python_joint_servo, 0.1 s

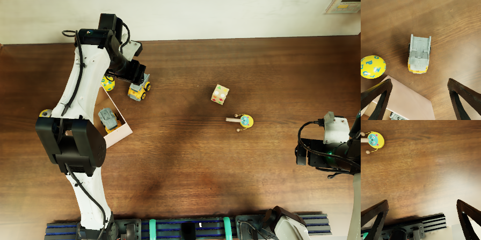R joints -29 62 62 -73 0 -20, 194 -353 196, 26 -14 -96, -15 -98 10, 95. L joints -7 127 123 -71 6 14, 486 182 145, 22 -13 -97, -35 -94 5, 81. Camera 71 25 792, 36 -1 -93, -3 -100 0
right.servo_j([-0.506, 1.090, 1.084, -1.271, -0.008, -0.354])
right.gripper.move(0.095)
left.servo_j([-0.117, 2.220, 2.146, -1.243, 0.113, 0.251])
left.gripper.move(0.081)

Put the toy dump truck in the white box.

left.servo_j([-0.118, 2.286, 2.198, -1.234, 0.100, 0.332])
left.gripper.move(0.082)
